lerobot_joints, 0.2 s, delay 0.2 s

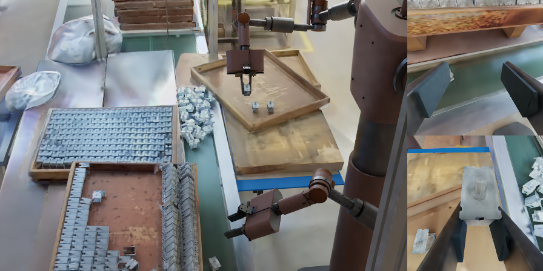R joints 119 -37 -108 -79 99 94 -82, 384 -424 103, 2 68 -73, 100 -3 0, 20. L joints -83 -84 113 -123 2 62 -10, 529 298 95, 75 -26 -61, -28 -96 7, 56. Camera 705 1507 1312, -6 -80 -59, -100 8 0
{"right_j1.pos": 119.1, "right_j2.pos": -36.6, "right_j3.pos": -107.9, "right_j4.pos": -78.5, "right_j5.pos": 98.7, "right_j6.pos": 93.7, "right_j7.pos": -82.4, "right_grip.pos": 26, "left_j1.pos": -82.9, "left_j2.pos": -84.0, "left_j3.pos": 112.5, "left_j4.pos": -123.4, "left_j5.pos": 1.6, "left_j6.pos": 62.1, "left_j7.pos": -10.1, "left_grip.pos": 72}

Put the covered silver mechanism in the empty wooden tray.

{"right_j1.pos": 113.2, "right_j2.pos": -29.7, "right_j3.pos": -108.5, "right_j4.pos": -77.3, "right_j5.pos": 93.7, "right_j6.pos": 91.3, "right_j7.pos": -89.9, "right_grip.pos": 0, "left_j1.pos": -82.8, "left_j2.pos": -92.0, "left_j3.pos": 112.1, "left_j4.pos": -119.7, "left_j5.pos": 20.4, "left_j6.pos": 68.0, "left_j7.pos": -19.9, "left_grip.pos": 72}
